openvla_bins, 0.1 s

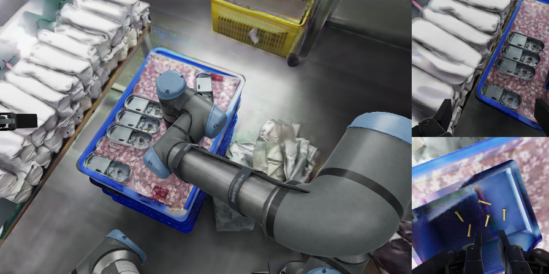R -89 1 971, -1 43 90, -67 67 -32, 20. L -409 -33 610, -4 -7 100, 100 -4 3, 88. Camera 979, 1 -42 -91

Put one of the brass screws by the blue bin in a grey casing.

128 129 130 128 128 129 57 128 128 128 128 128 128 255
